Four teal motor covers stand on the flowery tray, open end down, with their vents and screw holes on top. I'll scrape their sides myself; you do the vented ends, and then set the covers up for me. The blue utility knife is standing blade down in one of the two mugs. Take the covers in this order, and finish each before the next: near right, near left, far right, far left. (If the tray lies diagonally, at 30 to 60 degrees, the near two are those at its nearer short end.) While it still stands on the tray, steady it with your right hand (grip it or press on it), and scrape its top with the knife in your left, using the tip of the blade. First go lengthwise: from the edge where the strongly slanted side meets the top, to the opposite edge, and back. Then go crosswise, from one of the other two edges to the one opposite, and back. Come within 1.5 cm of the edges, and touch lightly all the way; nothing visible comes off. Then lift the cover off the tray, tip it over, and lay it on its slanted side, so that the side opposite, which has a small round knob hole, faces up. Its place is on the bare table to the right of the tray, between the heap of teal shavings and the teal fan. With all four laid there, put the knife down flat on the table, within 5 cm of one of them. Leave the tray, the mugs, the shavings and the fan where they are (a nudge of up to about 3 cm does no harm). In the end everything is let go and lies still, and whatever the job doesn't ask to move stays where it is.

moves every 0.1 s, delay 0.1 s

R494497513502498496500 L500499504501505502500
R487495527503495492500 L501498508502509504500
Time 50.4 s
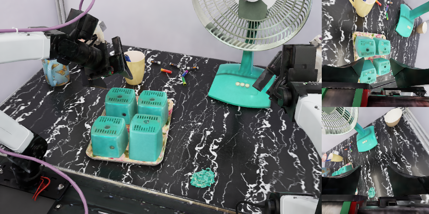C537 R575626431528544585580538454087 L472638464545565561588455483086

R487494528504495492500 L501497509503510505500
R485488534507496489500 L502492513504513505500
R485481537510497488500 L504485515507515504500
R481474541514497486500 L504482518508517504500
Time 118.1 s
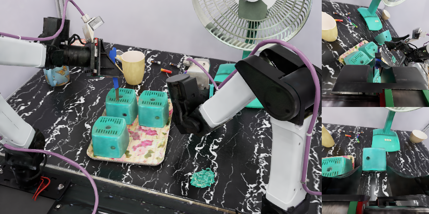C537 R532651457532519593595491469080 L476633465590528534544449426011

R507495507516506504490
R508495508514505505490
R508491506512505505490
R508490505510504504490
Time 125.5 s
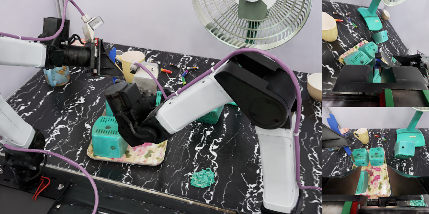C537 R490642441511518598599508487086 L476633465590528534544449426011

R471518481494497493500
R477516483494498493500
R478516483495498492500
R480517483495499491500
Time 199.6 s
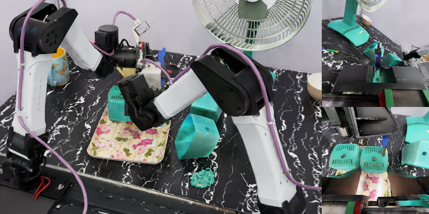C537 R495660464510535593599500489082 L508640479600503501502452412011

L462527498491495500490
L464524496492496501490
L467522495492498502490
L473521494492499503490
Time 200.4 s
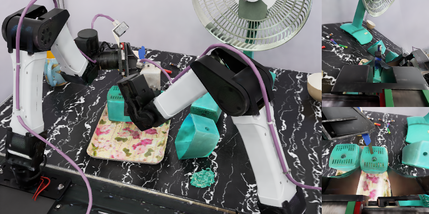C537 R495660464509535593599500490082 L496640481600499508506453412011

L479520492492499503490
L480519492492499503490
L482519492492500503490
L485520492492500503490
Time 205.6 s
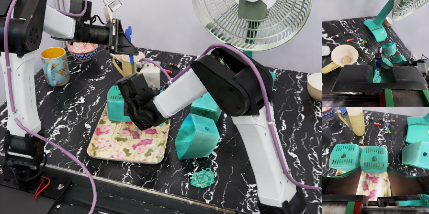C537 R495660464510536593599499490082 L484635501593528525536448423011

R498473503505501505490 L493495501
R499469503505502505490 L494492502
R501457503504502505490 L495490503
R504447503504503505490 L495489504503499499490
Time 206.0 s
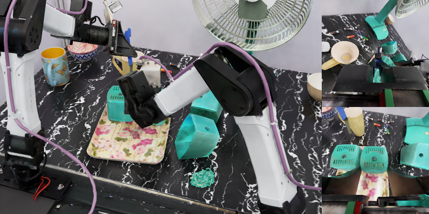C537 R495655463510536593599499490082 L483636501592529525538447424011

R510441502503503506490 L496489503503499499490
R516440502503504506490 L498489502503499499490
R519448501502504506490 L500490501
R525455502500505506490 L501492500
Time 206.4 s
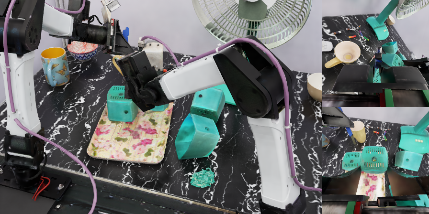C537 R498639462510535593599501489082 L482635501592529526538448424011

R529461502498505506490 L501496500
R531462501497504506490
R533462500497504507490
R535463500496504508490
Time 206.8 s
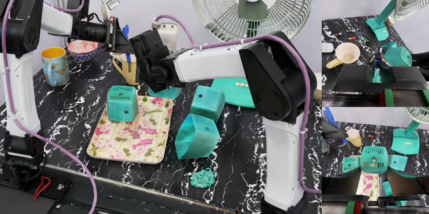C537 R507629462514539591599503484082 L482633501592528527538448423011

R536466500495504508490
R525477501497503507490
R526482499496503508490
R528485497494503508490
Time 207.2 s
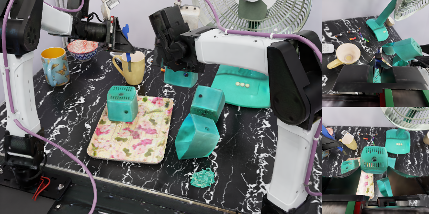C537 R518621462516544588598506479082 L482633502592528527538449423011

R535482497493503510490
R528480500496503509490
R528480497496503511490
R528483494495503511490
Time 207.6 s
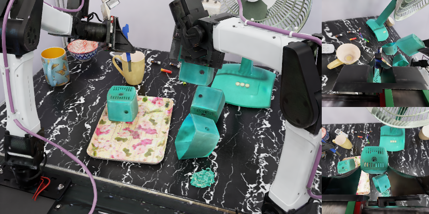C537 R530617460517554583596509474082 L482633502592528527538449423011

R533485493493504513490
R540485491491506515490
R540486488490507517490
R530490488491505516490
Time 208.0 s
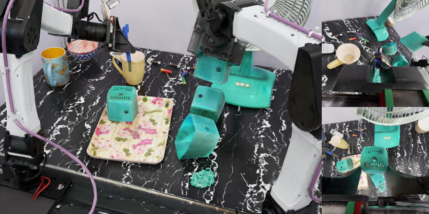C537 R544613456517564575592516466082 L482633502592528527538449423011

R528495484490505517490
R527499481488506519490
R518499487491504516490
R517498487492505517490
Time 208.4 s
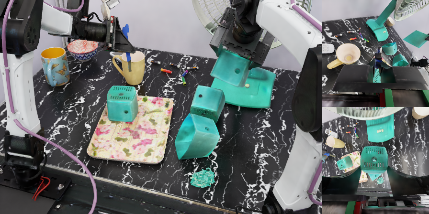C537 R555614451513575564587523456082 L482633502592528527538449423011

R514499486491505519490
R516500485490507522490
R519500485489510523490
R515504486489510524490
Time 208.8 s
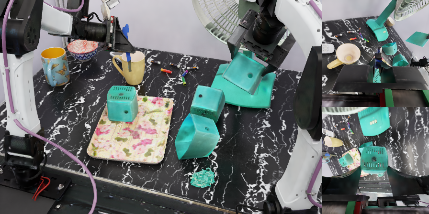C537 R562613444505584555577531445082 L482633502592528527538449423011

R509508488488509525490
R506512491487509525490
R505513494486509526490
R504515497487509526490
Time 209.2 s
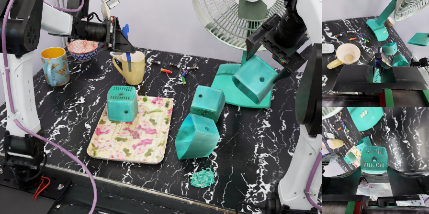C537 R567616439492590543564538433082 L482633502592528527538449423011

R504514498487509526490
R503515500488510526490
R502515502488510526490
R501517504487510526490
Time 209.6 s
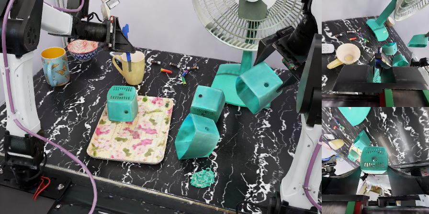C537 R570619437480592533550539423082 L482633502592528527538449423011

R501518505487510527490
R500521507486510526490
R500523507486511526490
R498527508485510526490
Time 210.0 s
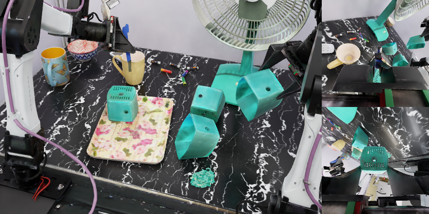C537 R572625437464590523534536413082 L482633502592528527538449423011

R497531507484510526490
R495538505481509525490
R492544503479509525490
R488549499478507523490
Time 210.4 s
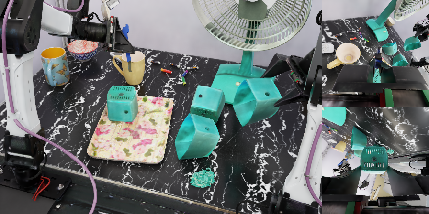C537 R572636439448585511520525405082 L482633502592528527538449423011

R485550496478506521490
R486540496482505517490
R486535497487505514490
R486530499491504511490
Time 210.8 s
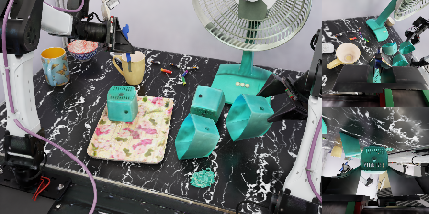C537 R570646437440580500516512402082 L482633502592528527538449423011

R486529499493504510490
R487528500493503509490
R488524501494503508490
R488521501495503507490
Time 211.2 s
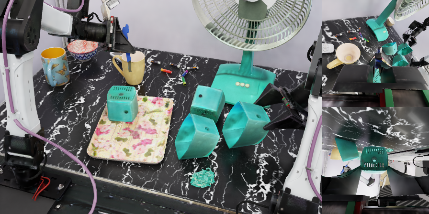C537 R569652436438578497515508401082 L482633502592528527538449423011

R488518501496503507490
R487518500496503507490
R487518500496503507490
R487518499496503507490
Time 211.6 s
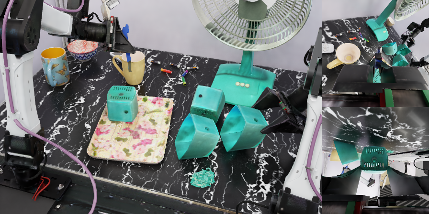C537 R568655436437578497514508401082 L482633502592528527538449423011

R488518499496503507490
R489516499496502507490
R490514500496502507490
R490511499496502507490
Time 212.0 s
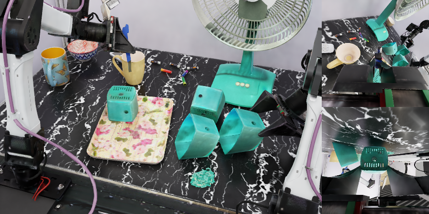C537 R567657436437578497514508401082 L482633502592528527538449423011

R490510499496502507490
R490509498496503506490
R490509498496503506490
R492508498496502506490
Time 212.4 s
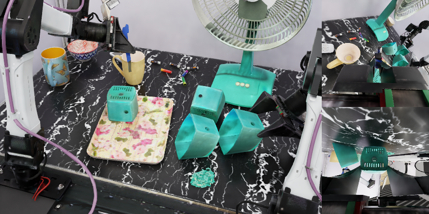C537 R566659436436577497513507401082 L482633502592528527538449423011

R495504500497502504490
R498501501
R499498501
R500498500
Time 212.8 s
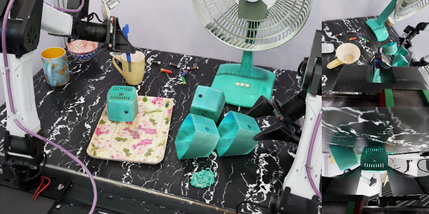C537 R564660436433574496511505401082 L482633502592528527538449423011

R500498499
R500498499
hold
hold
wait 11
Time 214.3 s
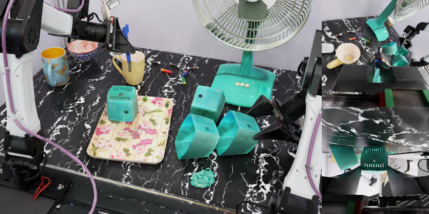C537 R564660436433574497511506401082 L482633502592528527538449423011

hold
hold
hold
R501501499500499500514
R501501499500499500505
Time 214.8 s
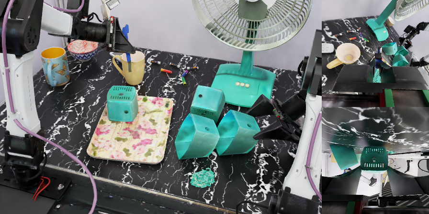C537 R564660436433574497511506401082 L482633502592528527538449423011

R501501499500499500505
hold
hold
hold
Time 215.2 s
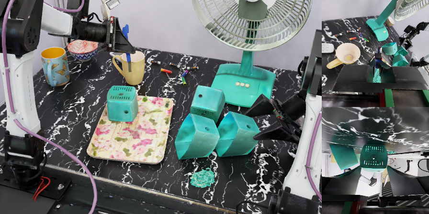C537 R564660436433574496511505401086 L482633502592528527538449423011

R504494500
R507486501
R513473502
R518462504
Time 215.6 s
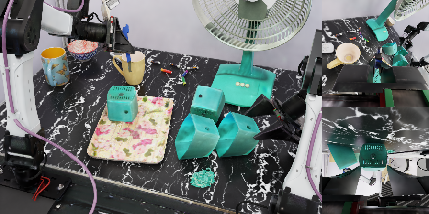C537 R565656436432574495513505401086 L482633502592528527538449423011

R516469503
R512480499
R506491496
R503495498
